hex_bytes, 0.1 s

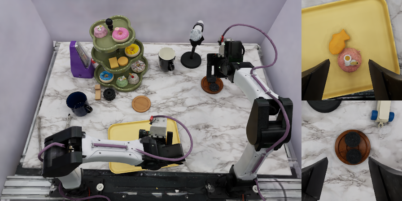R 298 823 639, -3 71 71, 100 0 4, 75. L 20 880 321, 5 67 74, 100 0 -7, 71. Camera 955, 0 86 51, 100 0 0

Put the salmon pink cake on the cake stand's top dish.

8008008008008008002108007FC7FE800800800267
